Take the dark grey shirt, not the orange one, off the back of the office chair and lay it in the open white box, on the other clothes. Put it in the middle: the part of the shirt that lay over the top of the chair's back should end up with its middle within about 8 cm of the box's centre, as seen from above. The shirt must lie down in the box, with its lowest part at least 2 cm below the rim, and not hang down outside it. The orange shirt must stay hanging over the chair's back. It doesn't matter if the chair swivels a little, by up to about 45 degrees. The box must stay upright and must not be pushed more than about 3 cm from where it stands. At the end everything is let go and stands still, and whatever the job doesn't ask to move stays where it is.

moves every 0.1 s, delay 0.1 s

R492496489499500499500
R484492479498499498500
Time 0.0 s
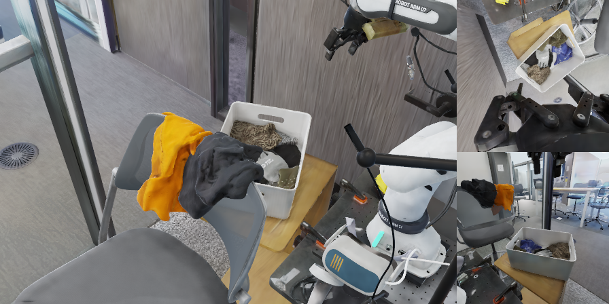C545 R579713556478597507417485446088e651653446

R476488468497499496500
R470483460497499496500
R469480457496500496500
R478482467497500498500
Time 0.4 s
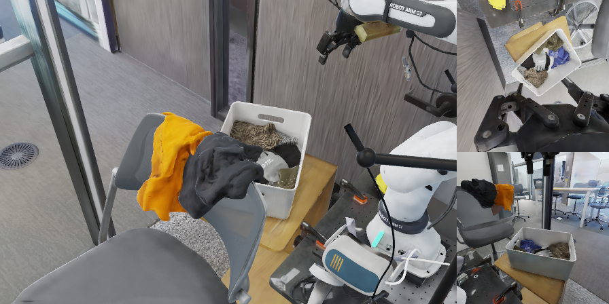C545 R572711548482598505417487445088e651653445

R479483468497500498500
R478483467496500497500
R474482462495500496500
R478484470496501497500
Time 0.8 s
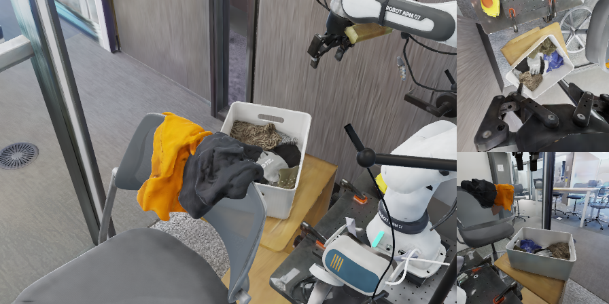C545 R564707538485599502418489444088e651653444

R477484470496501497500
R476484468496500497500
R472483464495500496500
R477486471496500496500
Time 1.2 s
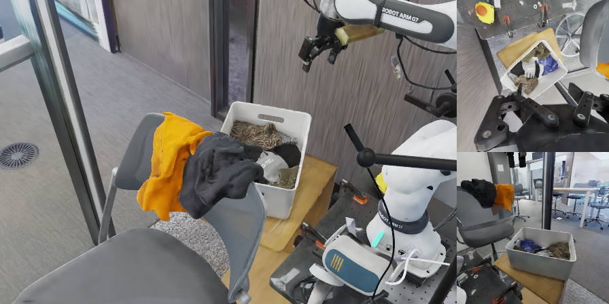C545 R558703528488599500418490444088e650653444

R475486471496500496500
R473486469495500496500
R470484465495500495500
R475486472496501496500
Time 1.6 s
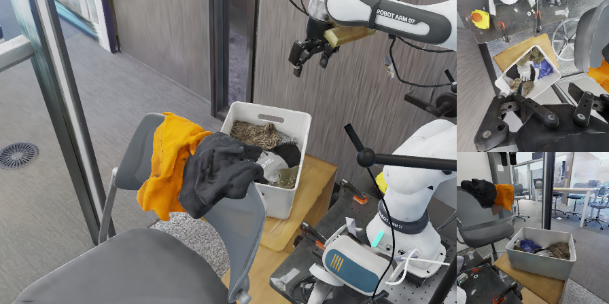C545 R551700520491600498418491443088e649652445

R474486471496501496500
R473486469495500495500
R469485465494500495500
R475487472495500496500
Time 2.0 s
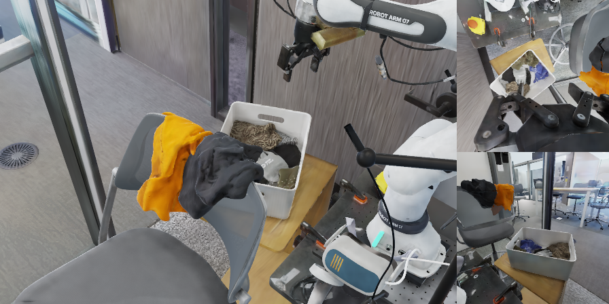C545 R544698511494600495418493443088e645650448

R473487472495500496500
R472487470495500495500
R468486465495500495500
R474488471496501495500
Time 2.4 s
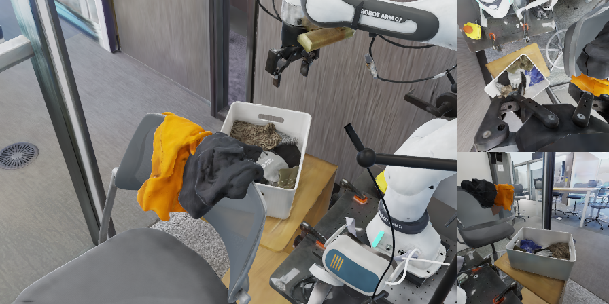C545 R537696504497600493419494442088e642648450

R472488470496501495500
R471488469495500495500
R467487465495500495500
R473488472495500495500
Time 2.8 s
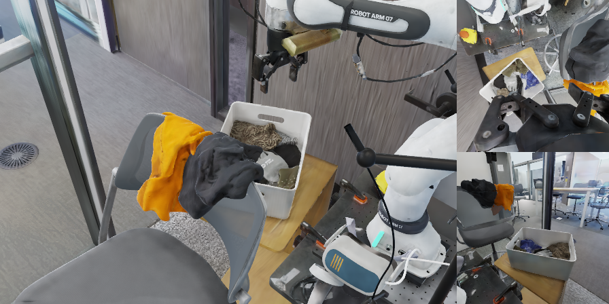C545 R530694495501600491419495442088e637646453

R472489471495500495500
R470489470495500495500
R466489465495500494500
R472490471495501495500
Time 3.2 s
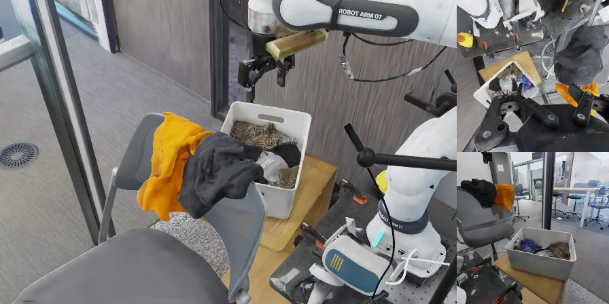C545 R521692486505599488420497441088e630644458

R470491471495500495500
R469491470495500495500
R467491468495500494500
R472491472495500495500
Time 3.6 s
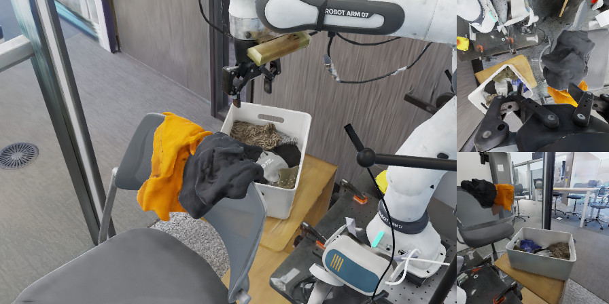C545 R514692479508599486420498440088e623643461

R473492475495501495500
R476493480496501495500
R479494482496501496500
R482494483497500496500
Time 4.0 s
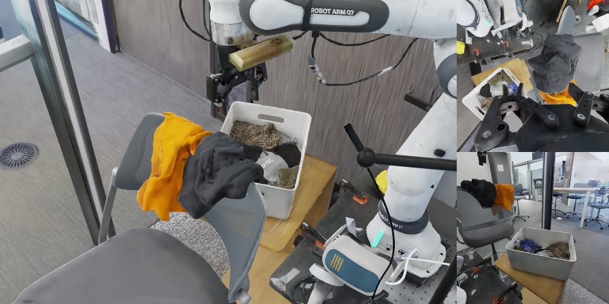C545 R507691473511598483420498440088e616643466

R485494486498500496500
R488494488498500497500
R490494490499501497500
R491494492499501497500
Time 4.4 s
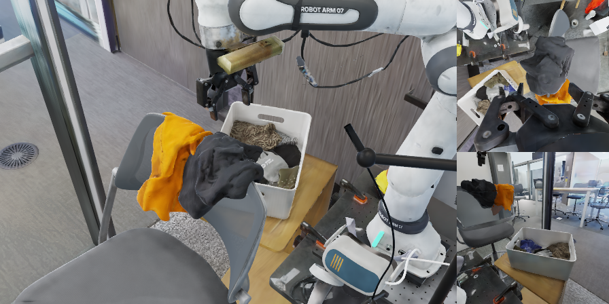C545 R502691469512597481420498440088e611643469

R492494492500501497500
R492495492500500497500
R494495495
R496496497
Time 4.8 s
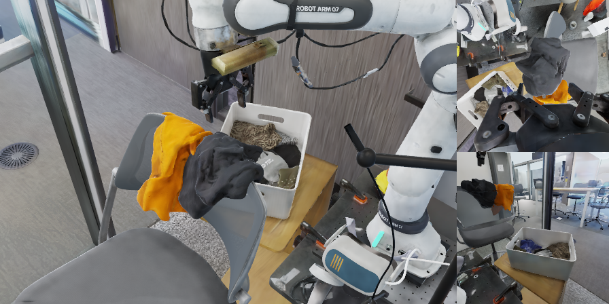C545 R501691467513597480421498439088e609643470

R498496500
R499495500
R500495500
R501495500
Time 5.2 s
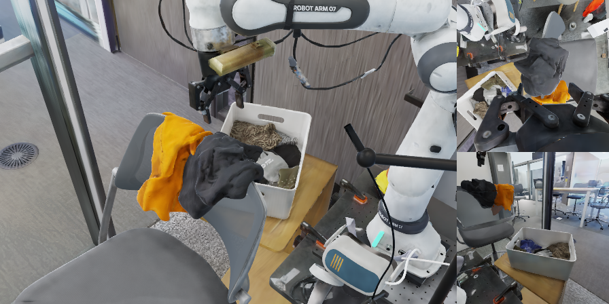C545 R500691467513597480421498439088e608644471

R500496500
R500498500
hold
hold
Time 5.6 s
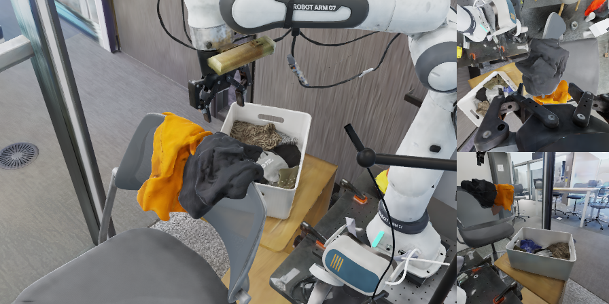C545 R500690467515597481420500440088e607644471

hold
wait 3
R501513496
R501526493
R501541490500499500500
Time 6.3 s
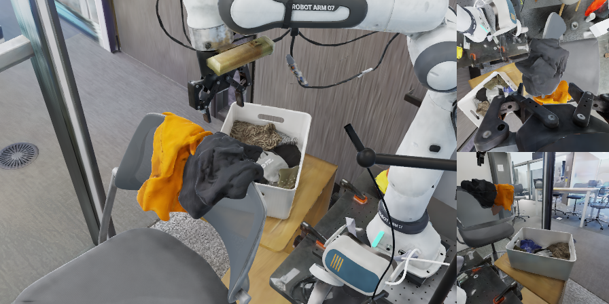C545 R500693466516597481421501439088e606644471

R501550489
R502549490500499502500
R504547492
R506543494500499503500
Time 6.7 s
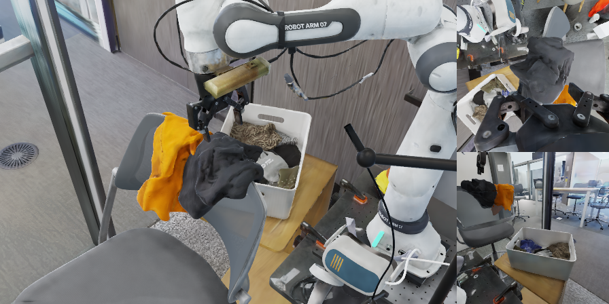C545 R500705463518596481421503439088e607644470

R507538496500499504500
R507532497500499504500
R507527498499499504500
R506522498499499504500
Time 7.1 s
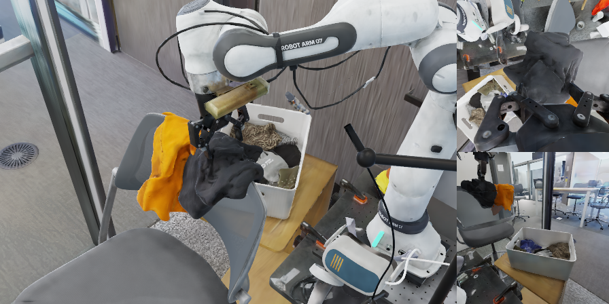C545 R500715462519597482421504438088e608644470

R505519498499499504500
R505516498499499504500
R505514498499499504500
R504513499498499505500
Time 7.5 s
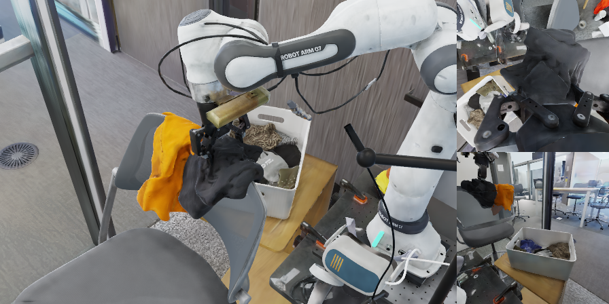C545 R501719461519597482421504438088e608644469

R504511499498499505500
R504510499498499504500
R504510499498500504500
R503508499498500504460
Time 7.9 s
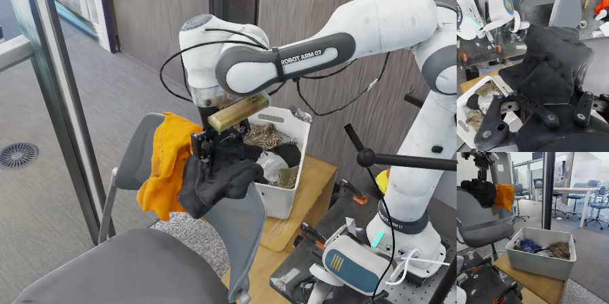C545 R501722461519597482422504438087e609644469

R503506499498500504460
R503504499498499504460
R504504499498499504460
R503506499498499503460
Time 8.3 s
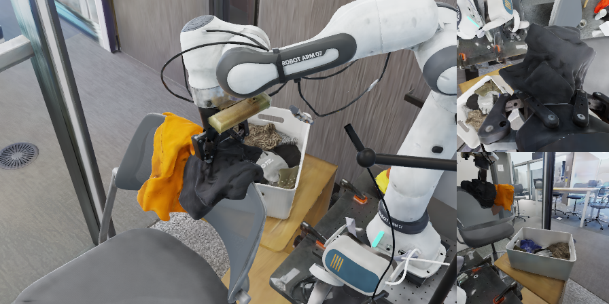C545 R501721461518597483422503438074e609643468

R503507499498500503460
R503507500498500503460
R502507500499500502460
R502507501
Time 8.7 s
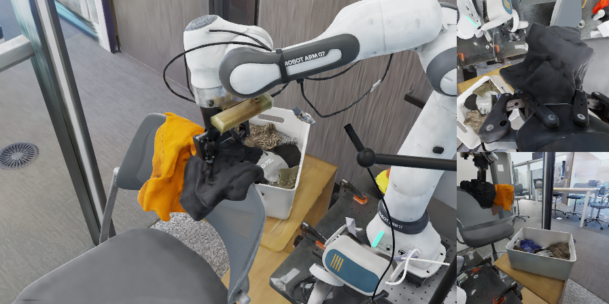C545 R502721461516597482422501438072e611643468

R502507501
R502507501
R502507501
R502507501
R502507501
R502507501
R502507501
R502507501
R502507501
R502507501
R502507501
R504498503
R507489504
R512475507
R517462509
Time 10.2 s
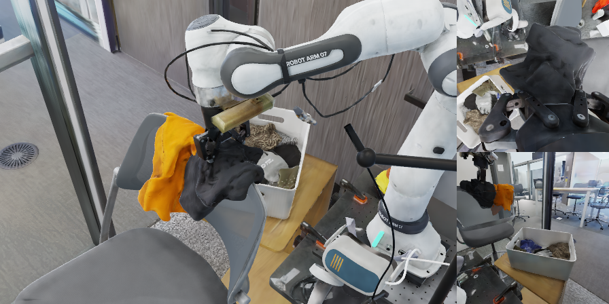C545 R502720461516597482422501438072e612643467

R521445511
R523433512
R525424512
R526420513
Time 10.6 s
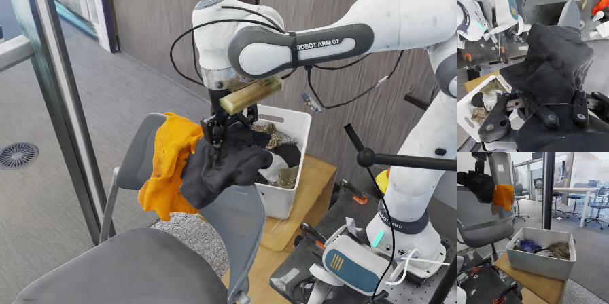C545 R509703464516597483421502438072e617643465

R527419516
R526420519
R524428532
R522436545
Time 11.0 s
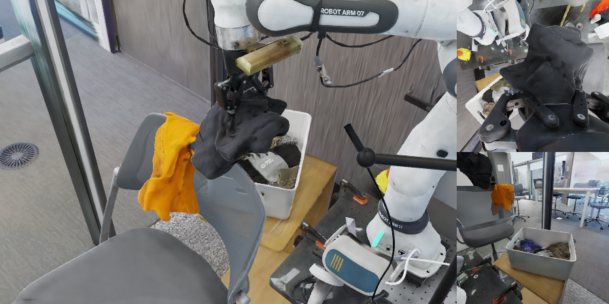C545 R516684469515597483421501438072e619643464

R517457553
R511474557
R506487557
R503494543
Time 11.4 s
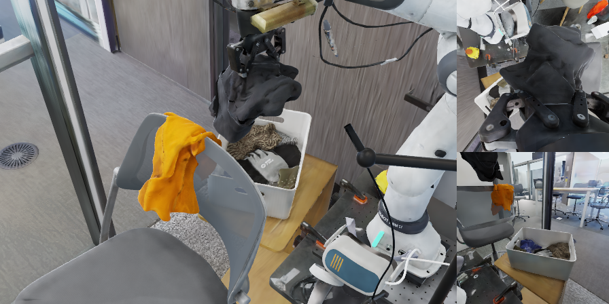C545 R520674485513597481421499439072e618643467

R502497542501498498490
R503499544
R504499550
R504498541
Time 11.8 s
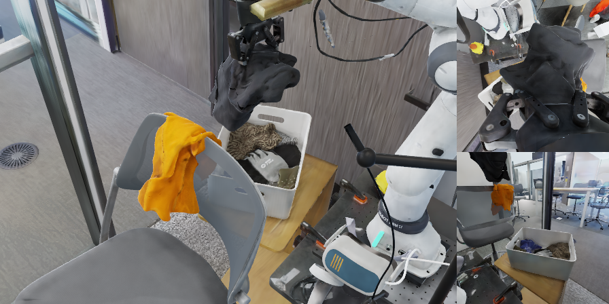C545 R521676496514597481422499438071e616643470

R503498543
R503499546
R503500551502499500490
R502499543
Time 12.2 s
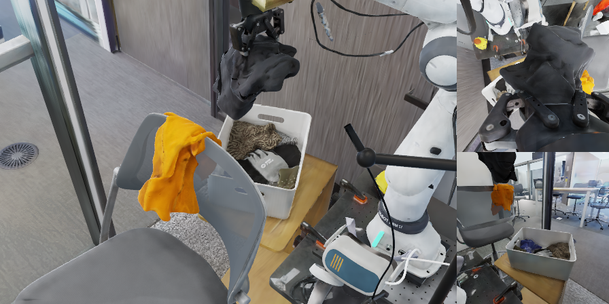C545 R522677507514597481422500438071e614643473

R501502544
R500504546
R500507552
R499505543
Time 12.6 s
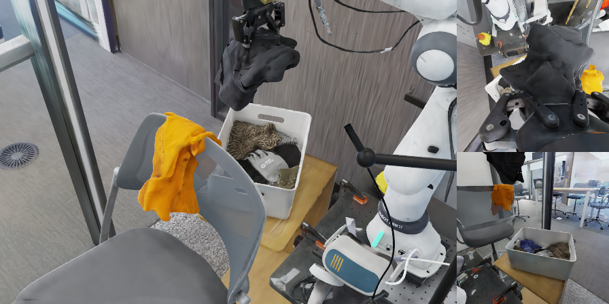C545 R523679517514597481422500438071e612643476

R499509543
R499513544
R500517548
R501513539
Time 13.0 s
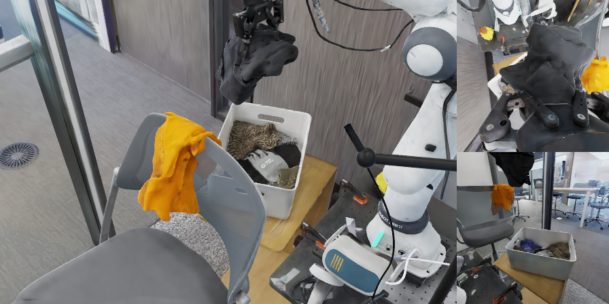C545 R523685529514597481422499438071e609644480

R502519538
R503523537503500501490
R504529539503500501490
R505524532
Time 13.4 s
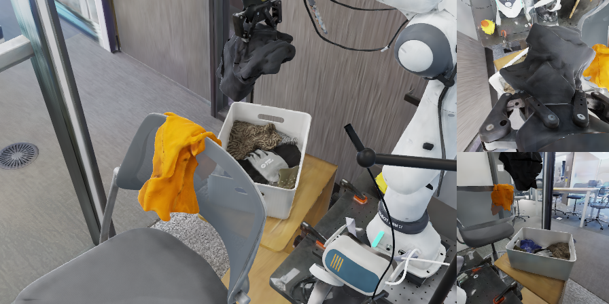C545 R523691537513597481421499438071e608644482

R507527530
R506531529
R507536530503499500490
R506529525
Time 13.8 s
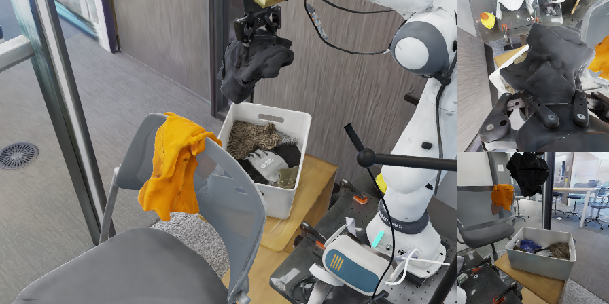C545 R523701545512597481421498439071e608645484

R507532523
R507535522
R508540523503499500490
R508532520
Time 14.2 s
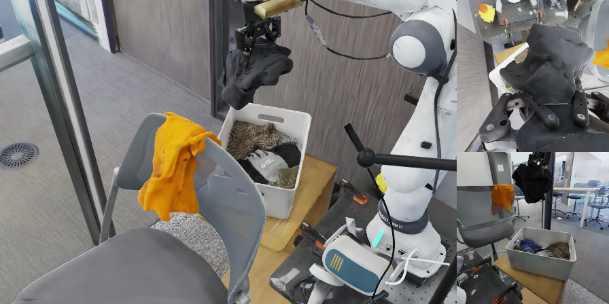C545 R524710549512598482421498439071e607645485

R508534519
R508536518
R508541518
R507533515
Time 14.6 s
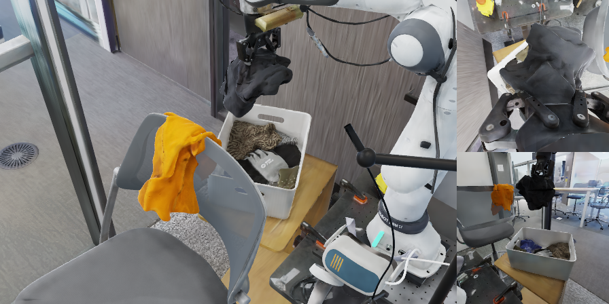C545 R525722553512598482421498439071e607645486

R507535515
R507537514503499500490
R507540515503499500490
R508534513
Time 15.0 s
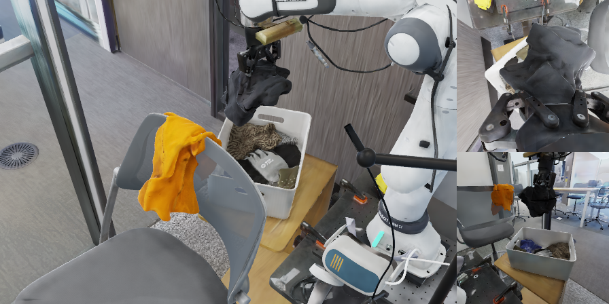C545 R526735555511598483421498439071e606646488

R508530511
R507525511
R506522510502498499490
R505519510502498499490
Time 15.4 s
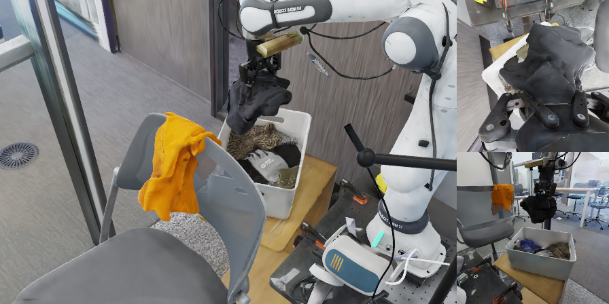C545 R527742556512598483421498439071e605646489

R505516510
R505513510
R505511509
R505509509
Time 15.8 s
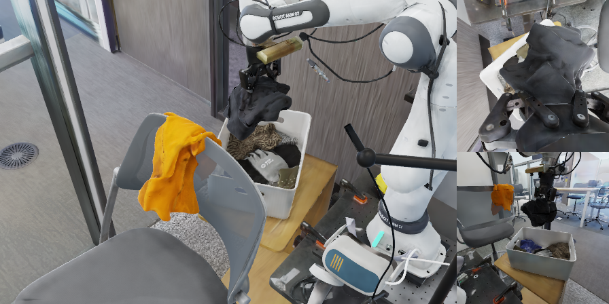C545 R527747556512598482421499439071e604646490

R504509509
R504509510
R504507510
R504504509
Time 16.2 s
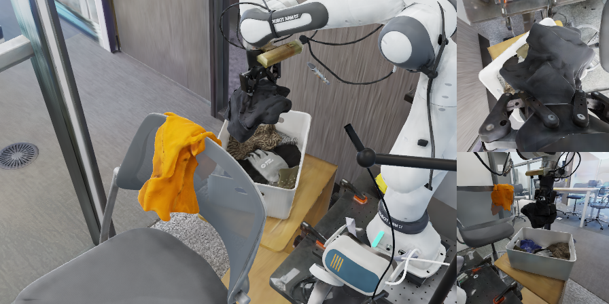C545 R528750556512598483421499439071e604647490

R504502509
R504500509
R504499509
R504499509
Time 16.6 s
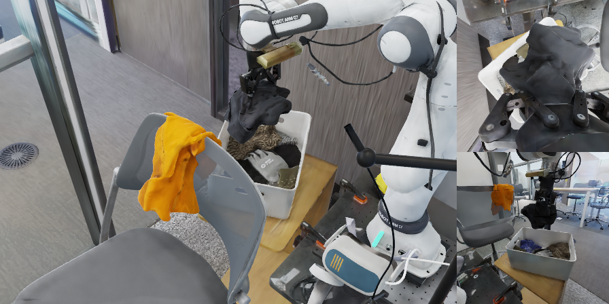C545 R528750557512598483421499438071e604647491

R503499507
R502499505
R500499502
hold
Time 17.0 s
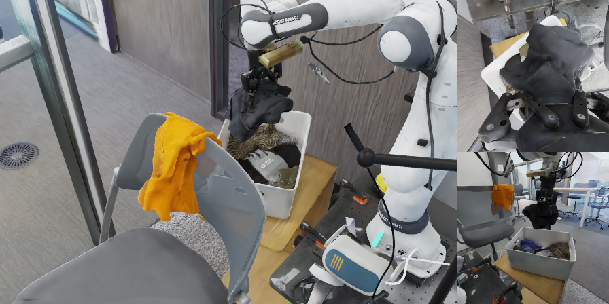C545 R529750558513598484422500438071e604647491

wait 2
R499514500
R499529500
R500530499
R501539499502500501490
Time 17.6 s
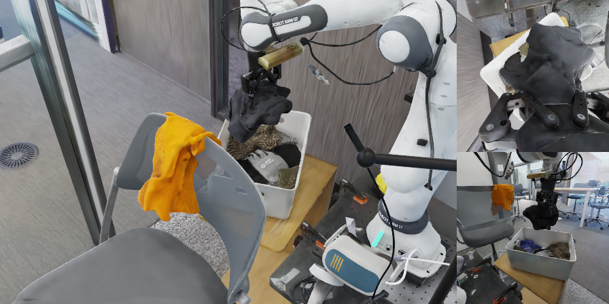C545 R528755559512598485422500438071e603647492

R501543499503500502490
R501547498504500503490
R502550496504500504490
R503551496505500504490
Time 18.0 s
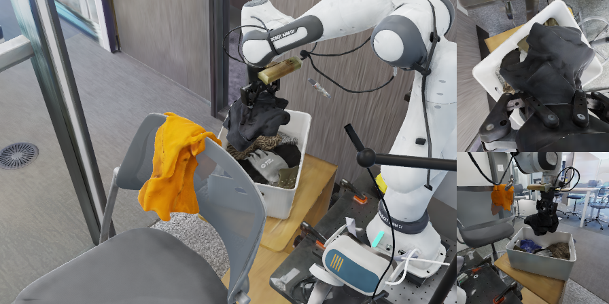C545 R528769560508599489422500437071e601649494

R503550496505500504490
R503550496505501503490
R503550496505501503490
R502548496505501503490
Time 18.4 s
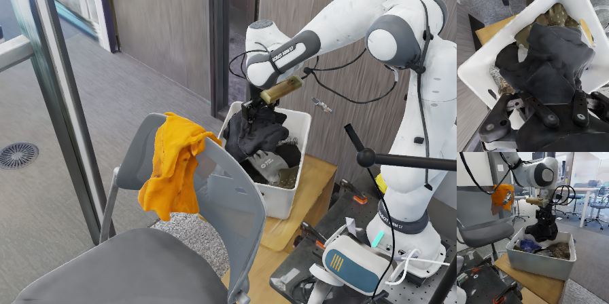C545 R528784560504600494423500436071e598650498

R502536496503502502490
R502530496503502502490
R502525498503502501490
R502523498503502501490
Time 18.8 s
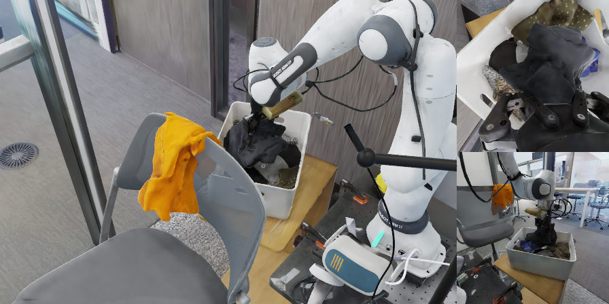C545 R528793560501600497423499436071e595653501

R502522497502503501490
R502520496502503501490
R503517496501503500490
R503515496501503500490
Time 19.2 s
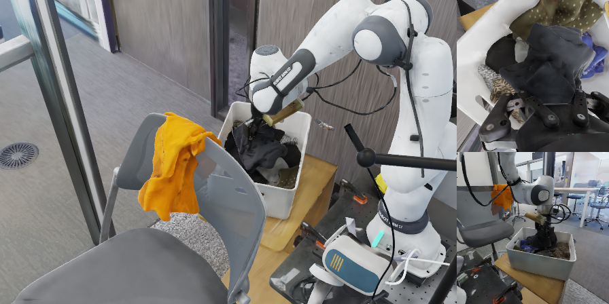C545 R528798560500600499424499435071e593654503

R503513496501503499490
R503513497501504499490
R503513497501504499490
R502511497500504500490
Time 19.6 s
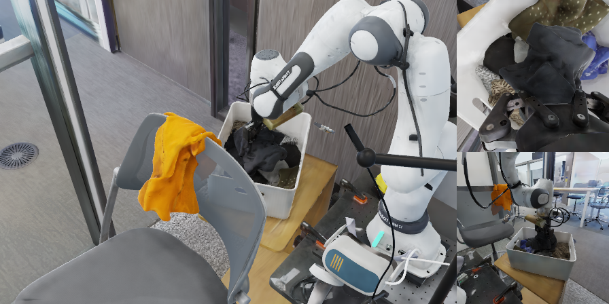C545 R528801560500600500424500436071e592655504

R503508496500503500490
R503505496500503499490
R503504496500503499490
R503504496500503499490
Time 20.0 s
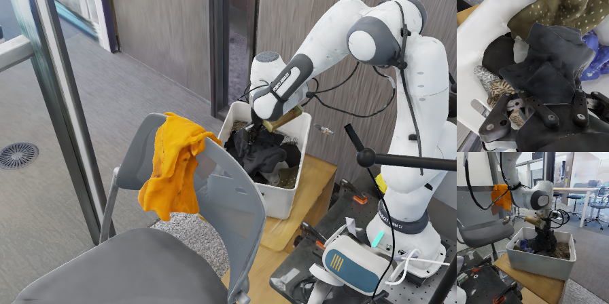C545 R528802560500600500423499436071e591656504

R503504496500503499490
R503503496
R502503496
R502502497
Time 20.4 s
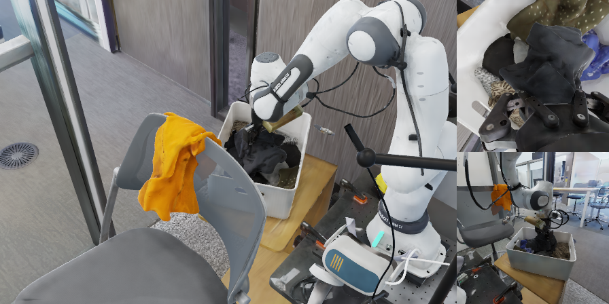C545 R528802559500600500422500437071e591656504

R501502498
hold
hold
hold
